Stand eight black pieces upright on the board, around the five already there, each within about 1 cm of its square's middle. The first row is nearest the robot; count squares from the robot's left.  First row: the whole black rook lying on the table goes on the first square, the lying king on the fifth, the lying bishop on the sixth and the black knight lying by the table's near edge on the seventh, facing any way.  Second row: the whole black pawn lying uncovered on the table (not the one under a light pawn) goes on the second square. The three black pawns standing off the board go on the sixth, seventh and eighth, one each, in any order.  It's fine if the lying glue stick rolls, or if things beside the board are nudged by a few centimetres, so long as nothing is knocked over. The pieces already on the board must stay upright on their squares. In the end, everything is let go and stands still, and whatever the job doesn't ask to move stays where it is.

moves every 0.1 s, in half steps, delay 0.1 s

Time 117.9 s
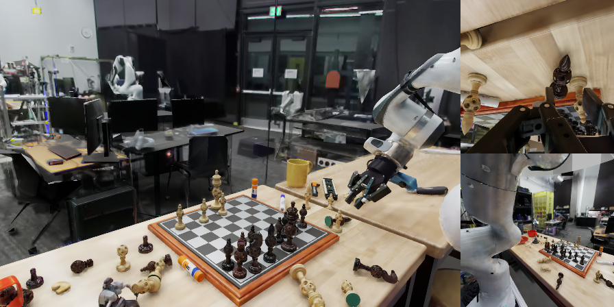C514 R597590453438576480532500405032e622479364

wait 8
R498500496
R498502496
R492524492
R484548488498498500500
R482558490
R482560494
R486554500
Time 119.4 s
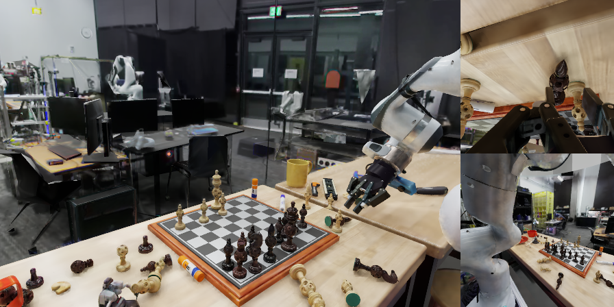C514 R595595450439576479532499405032e622480365

R490548504
R494538506
R496532508
R496524508
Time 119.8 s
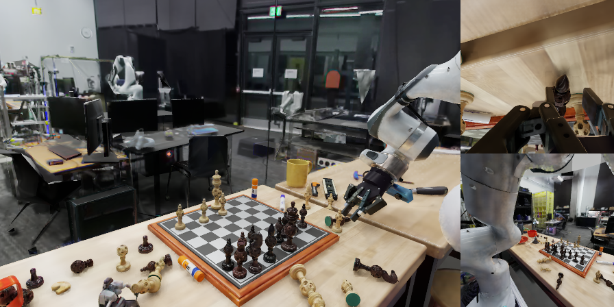C514 R593600449439576479532499405032e622481366

R498520508
R498516508
R498514508
R498514508
R498514508
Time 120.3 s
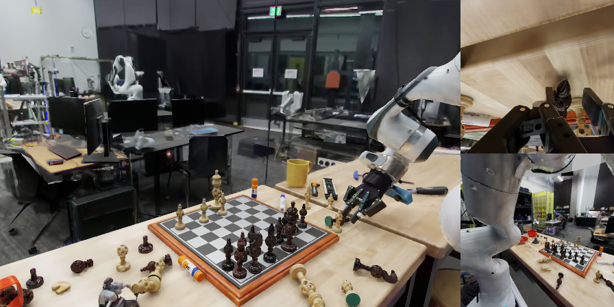C514 R593601450439576479532499405032e623482367

R500510508
R502504506
R504500508500498498467
R504496506500498498467
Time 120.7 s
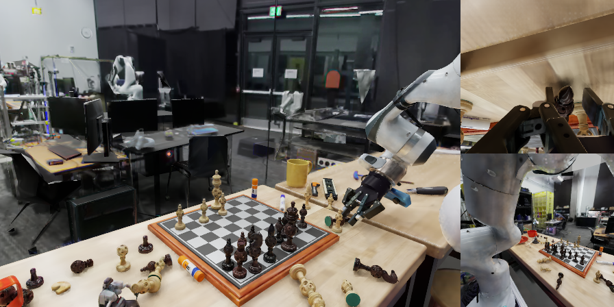C514 R593603450438576479532500405030e623483368

R504496504500498498470
R504498500500498498480
R502498496498500498485
R502498496498500500485
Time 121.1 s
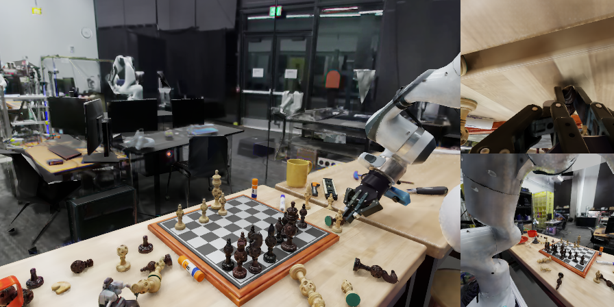C514 R593602451439576479533500405014e623483368

R494478492492506496485
R488456490484510494490
R482434486472518488490
R480418482464524484490
